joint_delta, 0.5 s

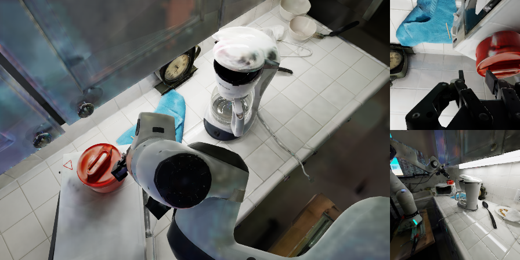R joints 12 -18 8 -131 -20 147 33, 565 181 320, 61 -1 -79, -3 100 -3, 40. Camera 276 236 907, 34 -31 -89, -68 -73 -1

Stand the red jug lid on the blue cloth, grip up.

R499496530474459606536499
